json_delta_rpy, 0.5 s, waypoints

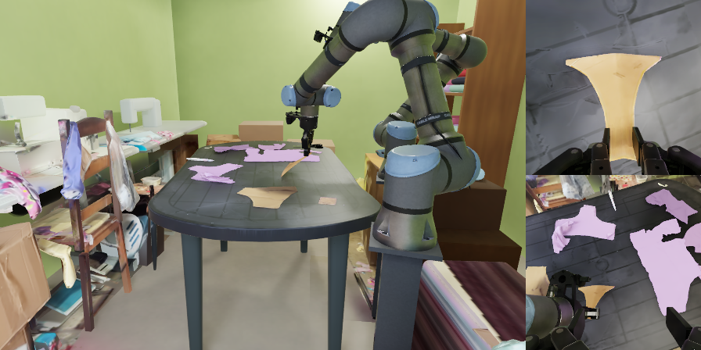R 370 -355 426, 48 2 -88, 3 -100 -1, 88. L 377 -250 108, 6 -18 -98, -1 -98 18, 28. Camera 71 1158 387, 33 -91 -26, -94 -34 0

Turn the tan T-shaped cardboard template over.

{"left": {"position": {"x": 2.9, "y": 5.6, "z": 33.9}, "rotation": {"roll": -3.0, "pitch": 20.8, "yaw": 3.5}, "grip": 0.19}}
